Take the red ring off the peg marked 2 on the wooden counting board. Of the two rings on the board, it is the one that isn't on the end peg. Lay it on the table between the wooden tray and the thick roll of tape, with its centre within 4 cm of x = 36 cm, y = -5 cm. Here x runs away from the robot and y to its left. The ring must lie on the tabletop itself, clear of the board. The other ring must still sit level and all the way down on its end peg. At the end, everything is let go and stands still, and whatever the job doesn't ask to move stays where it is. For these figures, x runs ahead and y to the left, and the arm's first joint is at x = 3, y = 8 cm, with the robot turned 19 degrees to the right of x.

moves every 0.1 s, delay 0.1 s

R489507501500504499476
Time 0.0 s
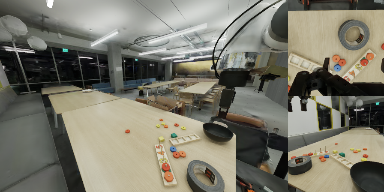C514 R576548332493600494429491430084e672485257

R477515501500509499476
R465523502501512498478
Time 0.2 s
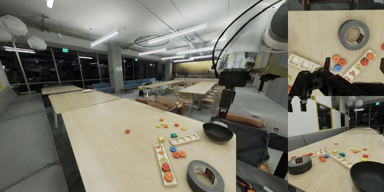C514 R575548332493600495428491432071e671485258

R457529502500513498489
R455531503499513498500
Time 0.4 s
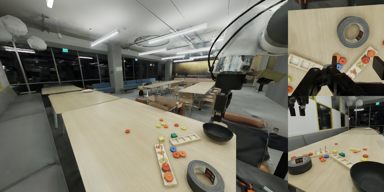C514 R570552332493600497424492436059e669482259

R454533505499514498500
R455533506499514498500
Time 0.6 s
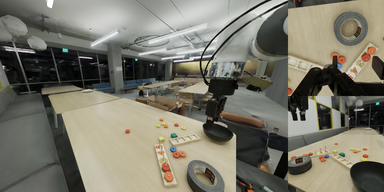C514 R564557332494600497420493440060e664479261

R456532506499514498500
R456532506499514498500
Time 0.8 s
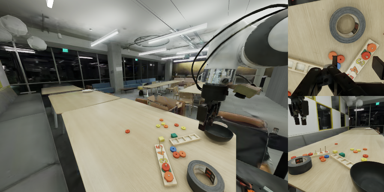C514 R558562332495600498417494445060e659476264

R455531506499515499500
R455530506499515499500
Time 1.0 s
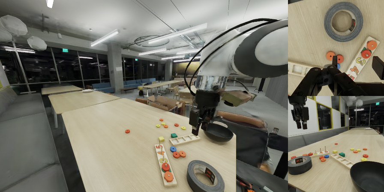C514 R553567332495600499413495450060e654473267

R455531506498514499500
R455533506498514499500
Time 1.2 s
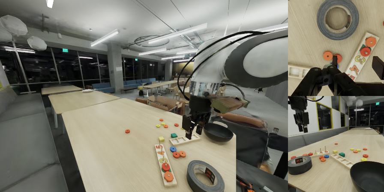C514 R548571333496600500410496456060e648471271

R455533506498514499500
R456536506498514499500
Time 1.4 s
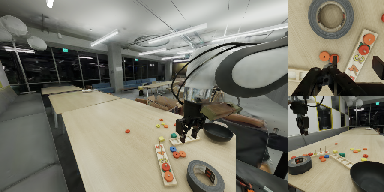C514 R543576333496600500408497462060e642470274

R457537506499514498500
R458538507499514498500
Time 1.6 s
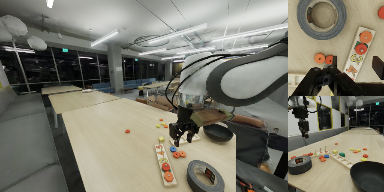C514 R538581333497600499405497468060e636468279

R462537508500513498500
R467534508500512498500
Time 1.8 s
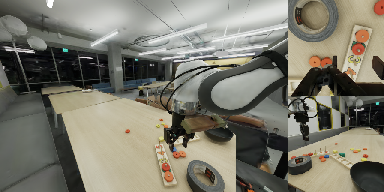C514 R533587333498600500403498474060e630468284

R472530508500511498500
R476525508500509499500
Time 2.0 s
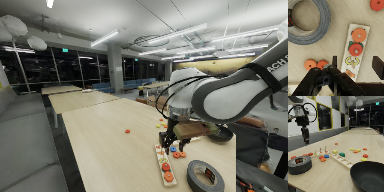C514 R530592333499600500402499479060e625468288

R481517507500507499500
R485514507500506500500
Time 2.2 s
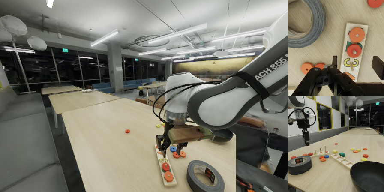C514 R528595333499600499402499483060e622468291

R487512506500506500500
R489511506501505500500
